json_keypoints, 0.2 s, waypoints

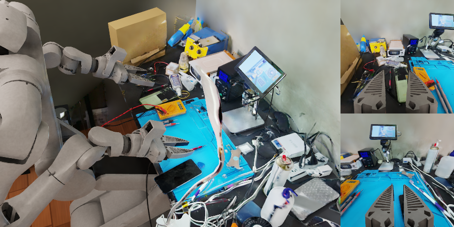R 421 -85 77, 88 5 -48, 6 -100 -1, 33. L 388 305 107, 85 7 -51, 9 -100 1, 80. Camera 142 -705 920, 23 67 -70, 95 -33 0
{"right": {"points": [315.9, -91.1, 135.0, 419.3, -58.2, 77.4, 422.4, -111.2, 77.1]}, "left": {"points": [285.2, 296.4, 169.0, 392.3, 255.2, 107.7, 383.3, 355.2, 107.0]}}

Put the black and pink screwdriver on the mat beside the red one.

{"right": {"points": [293.4, -114.8, 143.2, 396.3, -72.3, 87.2, 402.0, -139.4, 87.2]}, "left": {"points": [299.9, 307.3, 152.6, 404.4, 277.7, 87.3, 395.0, 358.9, 86.7]}}
